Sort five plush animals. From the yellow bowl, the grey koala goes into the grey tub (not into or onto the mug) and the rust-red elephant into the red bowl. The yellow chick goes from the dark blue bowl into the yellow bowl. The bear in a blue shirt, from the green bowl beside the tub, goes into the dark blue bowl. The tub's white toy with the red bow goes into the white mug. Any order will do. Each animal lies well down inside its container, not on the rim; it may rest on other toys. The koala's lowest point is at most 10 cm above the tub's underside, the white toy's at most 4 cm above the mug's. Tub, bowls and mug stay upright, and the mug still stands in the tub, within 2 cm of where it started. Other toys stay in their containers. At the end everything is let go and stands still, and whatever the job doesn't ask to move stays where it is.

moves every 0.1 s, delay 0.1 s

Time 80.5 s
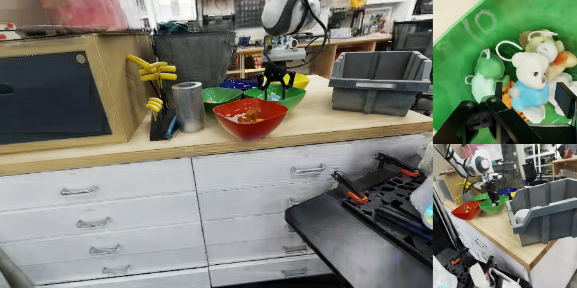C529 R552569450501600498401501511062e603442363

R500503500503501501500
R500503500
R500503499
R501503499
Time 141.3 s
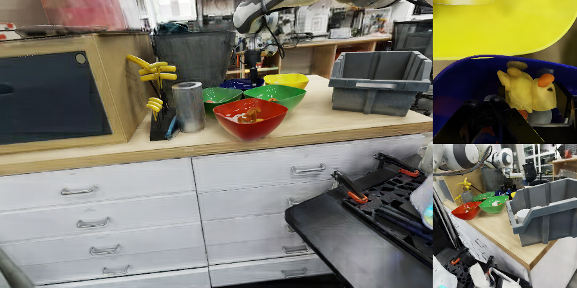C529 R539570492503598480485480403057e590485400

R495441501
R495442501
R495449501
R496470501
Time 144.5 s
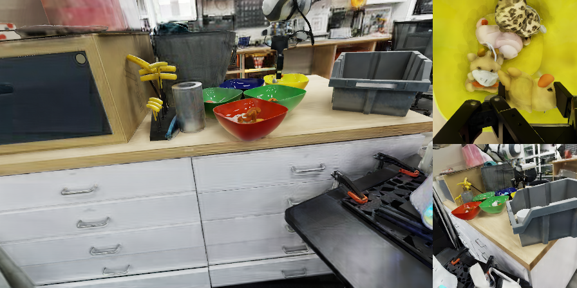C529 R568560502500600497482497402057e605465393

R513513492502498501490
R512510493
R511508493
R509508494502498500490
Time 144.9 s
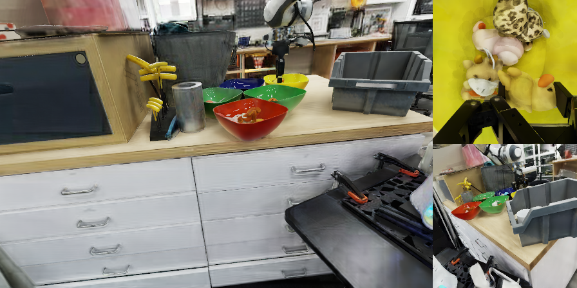C529 R569565502500600498482498402057e606465393

R509509494502497500490
R509509495
R508508495
R508505496501498501518
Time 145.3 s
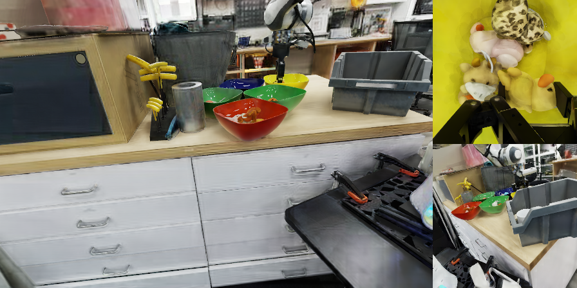C529 R569567501500600498482498402057e606465393

R508503497501498501518
R508502497501498501518
R508502497501498501511
R508502497
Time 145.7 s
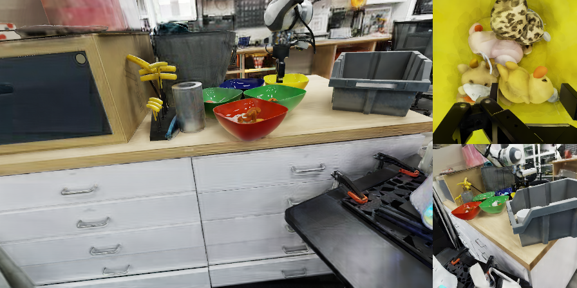C529 R570568501500600498483498402073e606465393

R507502497
R505500496
R502498495
R500497496
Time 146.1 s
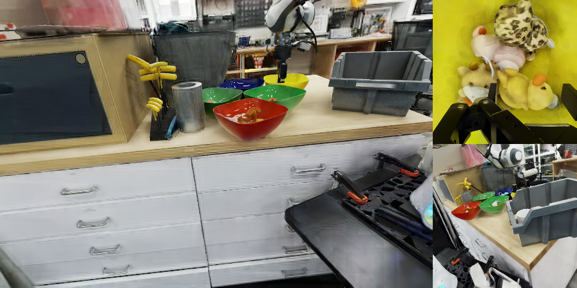C529 R572569501500600499484499401074e606465393

R499498497
R498498498
R498499500
R498500501
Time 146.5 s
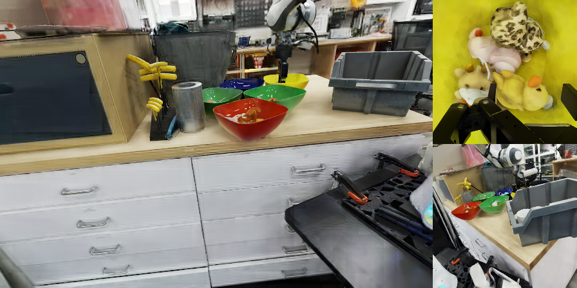C529 R572568500500600499484499401074e607463392

R498501501
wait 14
R500486502
R500471502
R501450501
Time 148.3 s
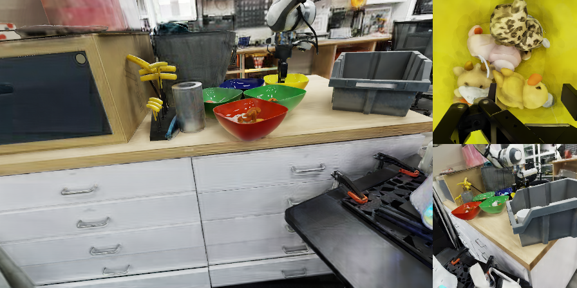C529 R571567500499600500484500401074e607463391

R502432497
R502421494499500499514
R502417492498500499514
R501429491498500499511
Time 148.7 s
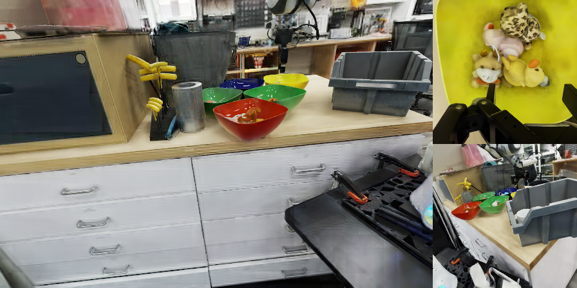C529 R571550502499600501484501401081e607460389

R501443492
R501466493
R502484494
R502494494
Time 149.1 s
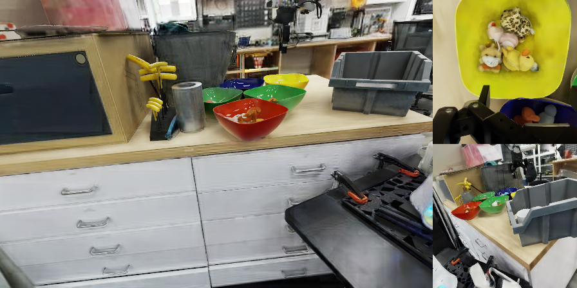C529 R571533502500600502484502401088e607457386

R502498494
R502498494
R502498495
R502497496
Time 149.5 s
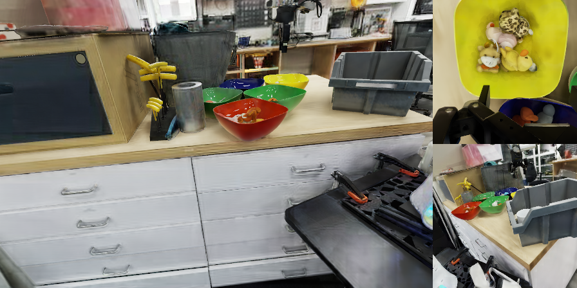C529 R571533501500600501484501401088e607457386

R501497498
R500498499
hold
hold
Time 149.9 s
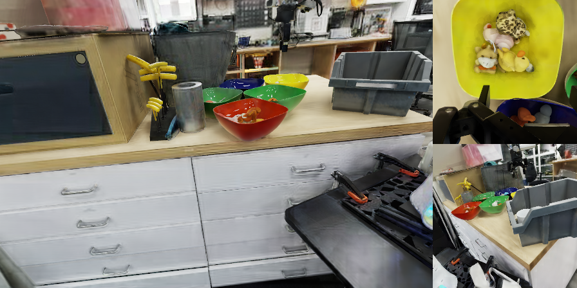C529 R571532500500600500484500401088e607457386

hold
hold
hold
hold
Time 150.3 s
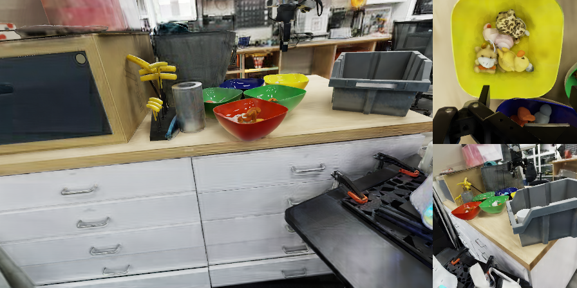C529 R571532500500600499484499401088e607457386

hold
hold
hold
hold
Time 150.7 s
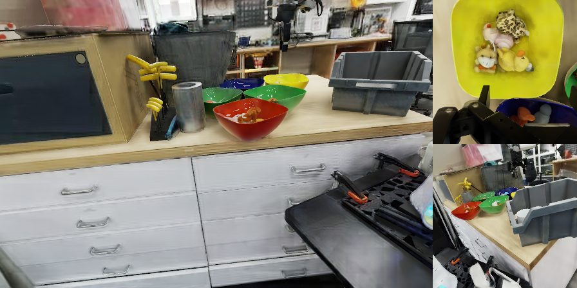C529 R571532500500600499484499401088e607457386

hold
hold
hold
hold
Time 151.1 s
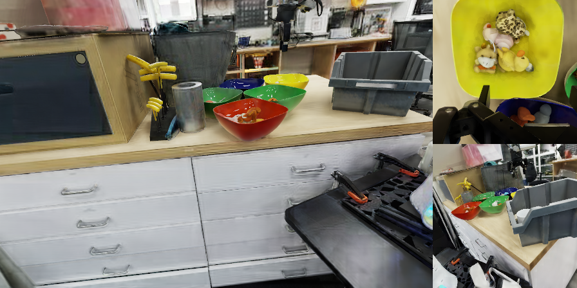C529 R571532500500600499484499401088e607457386

hold
hold
hold
hold
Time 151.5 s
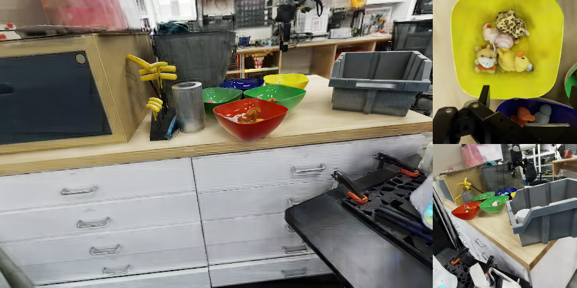C529 R571533500500600499484499401088e607457386

done
